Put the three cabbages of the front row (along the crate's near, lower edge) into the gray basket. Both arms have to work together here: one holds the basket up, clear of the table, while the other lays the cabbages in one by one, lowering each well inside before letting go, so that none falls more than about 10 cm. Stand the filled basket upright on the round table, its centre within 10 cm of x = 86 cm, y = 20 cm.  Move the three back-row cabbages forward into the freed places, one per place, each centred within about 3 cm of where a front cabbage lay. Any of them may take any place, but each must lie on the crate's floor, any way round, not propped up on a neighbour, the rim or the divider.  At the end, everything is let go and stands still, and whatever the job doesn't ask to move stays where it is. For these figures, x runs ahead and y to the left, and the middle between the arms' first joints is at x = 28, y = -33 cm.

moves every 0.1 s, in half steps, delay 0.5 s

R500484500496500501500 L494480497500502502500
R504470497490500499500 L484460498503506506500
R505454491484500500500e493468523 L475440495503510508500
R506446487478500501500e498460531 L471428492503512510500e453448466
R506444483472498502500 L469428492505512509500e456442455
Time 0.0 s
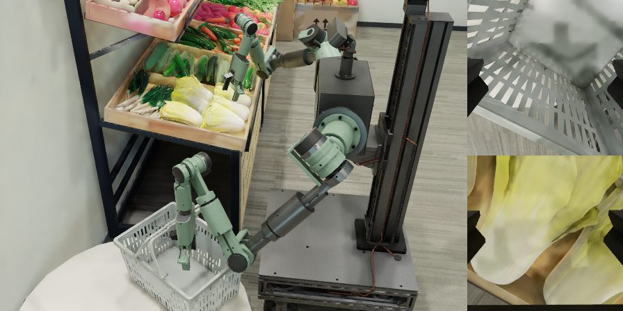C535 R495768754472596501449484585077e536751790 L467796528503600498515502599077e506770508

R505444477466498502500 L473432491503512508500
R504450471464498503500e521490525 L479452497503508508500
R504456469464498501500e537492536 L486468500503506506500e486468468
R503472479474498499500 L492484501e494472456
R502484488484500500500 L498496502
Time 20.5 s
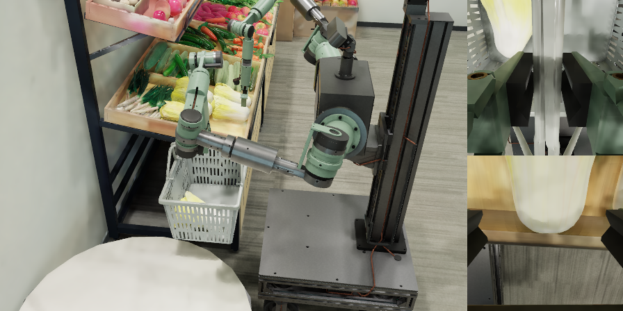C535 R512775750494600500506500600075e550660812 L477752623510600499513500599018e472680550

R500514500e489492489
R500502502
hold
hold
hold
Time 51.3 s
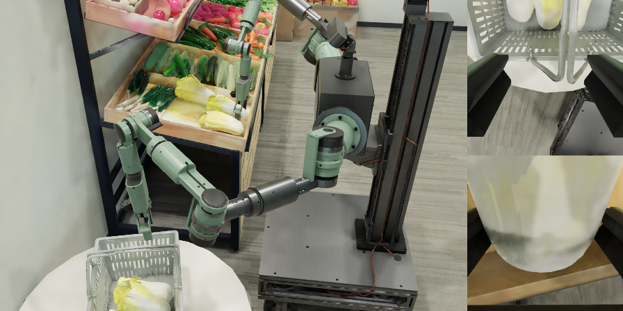C535 R508787746492599511534492594071e530650792 L442750514510599501487500599052e490686467

R498462500
R498436500
R496416501
R484412504498502502500
R477412509499504504500
R457428524499508508500
R440442534497510510500
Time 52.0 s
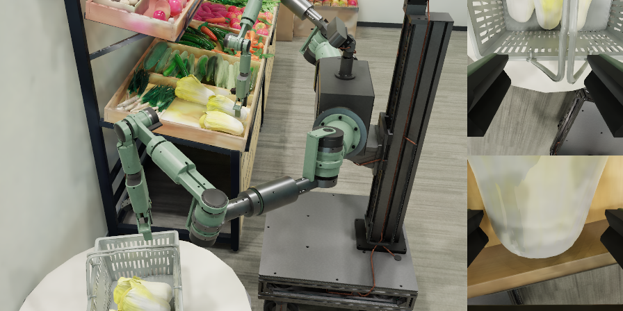C535 R508782747493599511533492594074e533648793 L442750514510599501487500599052e490686467

R423462546496512513500
R413478556496514515500
R417496561497512510500
R421510563499508506500
R441518554
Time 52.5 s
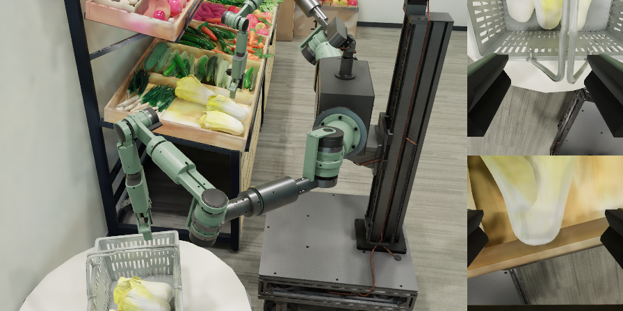C535 R501761750489599511537494593074e546643799 L442750514510599501487500599052e490686467

R457520544
R470516530
R480510519
R491504509
hold
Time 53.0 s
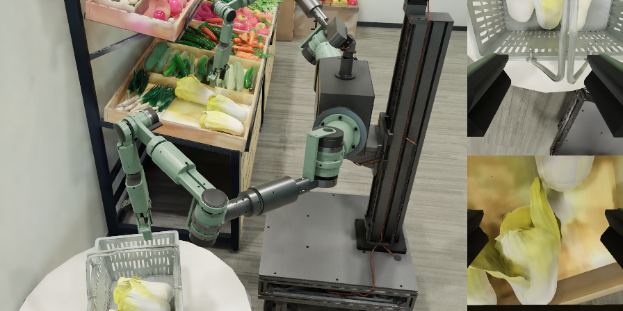C535 R479757765481598510545500589074e549647804 L442750514510599501487500599052e490686467

hold
hold
R497520506500498502500
R492540513
R490560519500498502500
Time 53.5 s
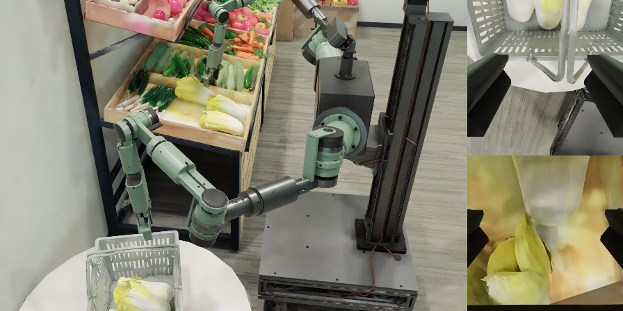C535 R473760772481598511546499589074e547649805 L442750514510599501487500599052e490686467

R486572520502496502500
R490564513
R493554509
R495538505
R496528503
R496514503
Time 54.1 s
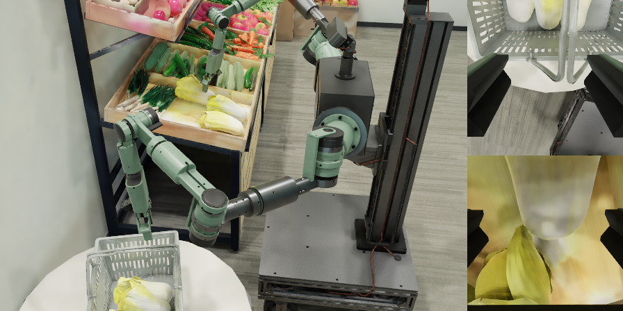C535 R471770774479597510544501590074e545652805 L442750514510599501487500599052e490686467

hold
hold
hold
hold
R500500500500500500460
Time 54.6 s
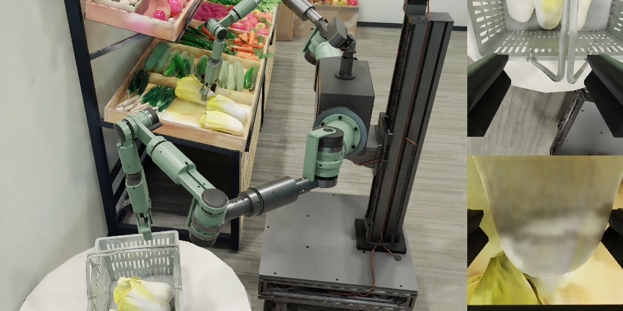C535 R469781776479597510543500590074e540656804 L442750514510599501487500599052e490686467

R500500500500500500460
R500500498500500500460
R500500498498500500460
R500500500498500500460
R500502500500500500460
R497484504500490500490
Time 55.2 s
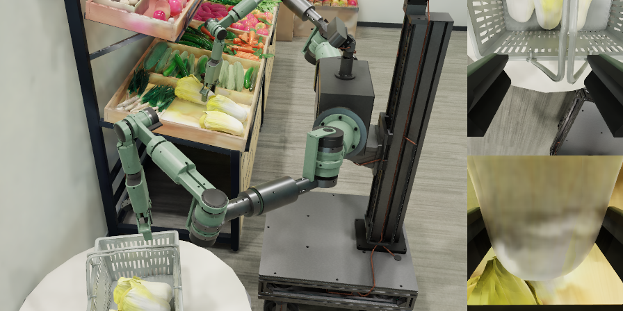C535 R469781776479597510543500590062e540656804 L442750514510599501487500599052e490686467

R498464512500480500490
R506446511500488500490
R513434506500496500490
R530446500
R546464496498500498490
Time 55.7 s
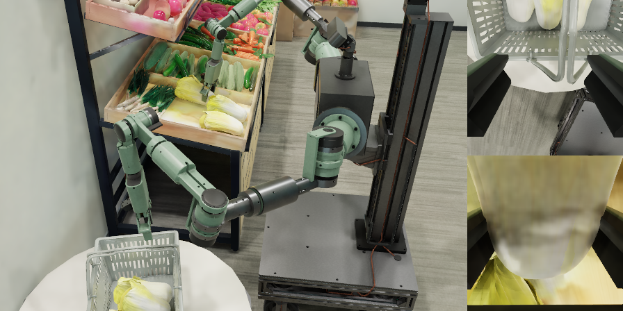C535 R469780776479597510541500591058e541656805 L442750514510599501487500599052e490686467

R566486493497500496490
R583500489499500494490
R595506488499500492490
R601508485499500492490
R589512486499500494490
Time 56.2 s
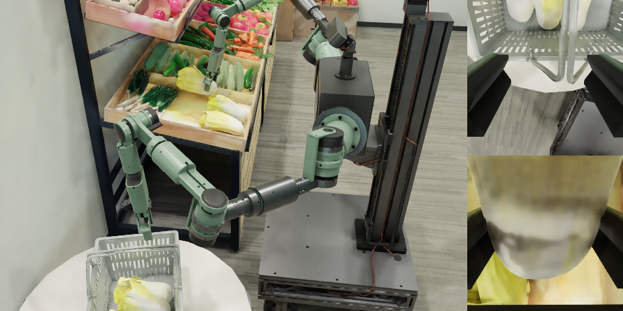C535 R473767778479597508534500594058e550654809 L442750514510599501487500599052e490686467

R575518488497500494490
R553540491
R535558491
R523566493
R515564494
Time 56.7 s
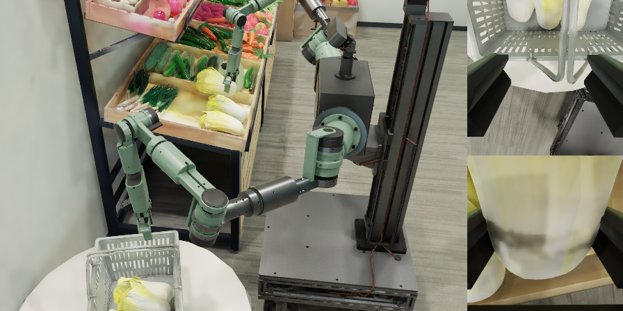C535 R498768775486599507534498594058e563655815 L442750514510599501487500599052e490686467

R510548497
R504532499
R502516500
R502504500
hold
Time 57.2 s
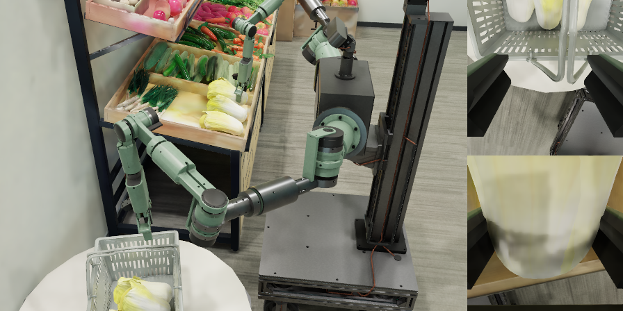C535 R508781772487599506535499594058e564658817 L442750514510599501487500599052e490686467

hold
R498500500500500500518
R500500500500500500518
R500500500500500500517
R500500500500500500508
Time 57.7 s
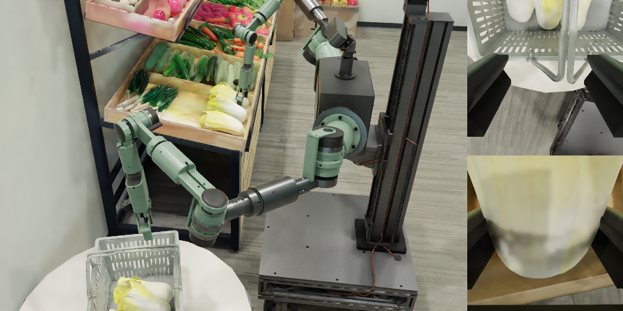C535 R509786772488599506535499594058e560658816 L442750514510599501487500599052e490686467

hold
hold
hold
R502480500
R506462497
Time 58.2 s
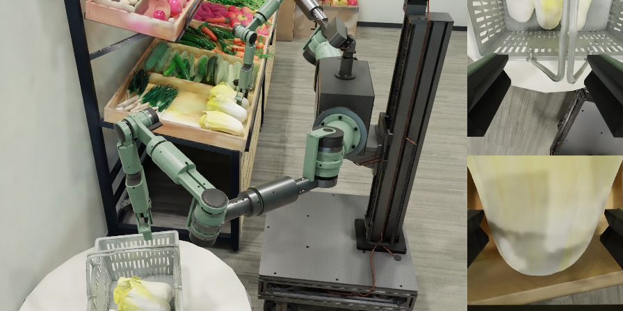C535 R509787772488599506535499594074e560658816 L442750514510599501487500599052e490686467

R503438494
R503418492500498500500
R495408478498494498500
R486406468497492496500
R480410458497490492500
R472414455495488493500
R477430461495488495500
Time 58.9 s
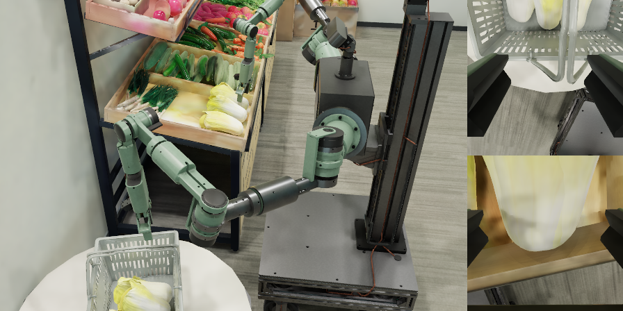C535 R511777772488599506534498594075e565657817 L442750514510599501487500599052e490686467

R482444468497490494500
R487460478499494496500
R492476485500496498500
R497488492
R498496498
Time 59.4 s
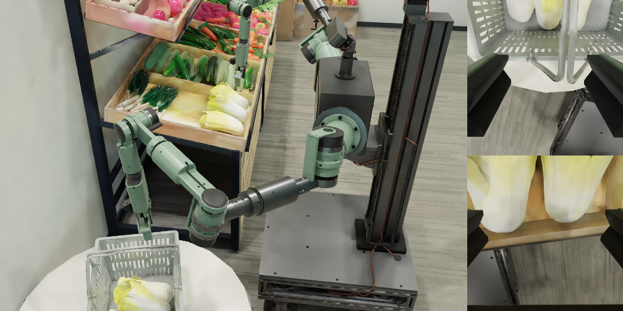C535 R507754762493600502525499597075e564652814 L442750514510599501487500599052e490686467

hold
hold
hold
hold
hold
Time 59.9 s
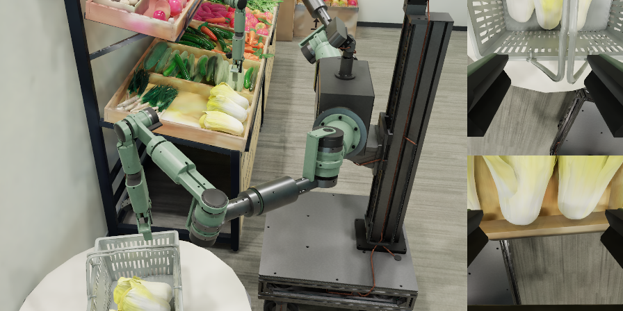C535 R504746758496600501520500598075e561648810 L442750514510599501487500599052e490686467

hold
hold
hold
hold
hold
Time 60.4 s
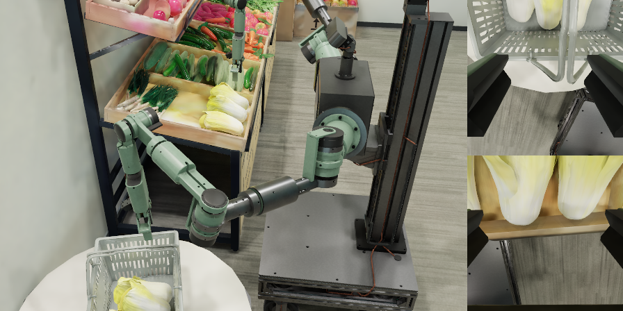C535 R504746758496600501520500598075e561648810 L442750514510599501487500599052e490686467

hold
hold
hold
hold
hold
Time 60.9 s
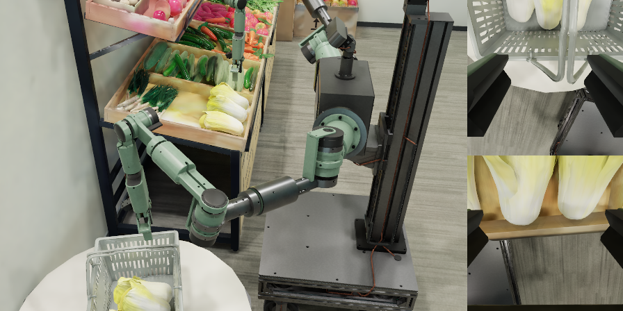C535 R504746758496600501520500598075e561648810 L442750514510599501487500599052e490686467

done
